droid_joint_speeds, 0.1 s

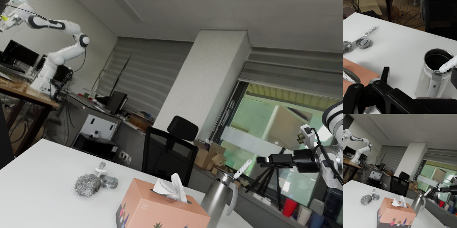R joints -29 -6 6 -149 97 132 47, 522 -76 336, 72 49 -50, 54 -84 -5, 84. Camera 41 470 308, 95 -31 8, -31 -84 44

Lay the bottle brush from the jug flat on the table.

[-0.11, 0.08, -0.04, -0.01, 0.43, 0.06, 0.11, 0.00]
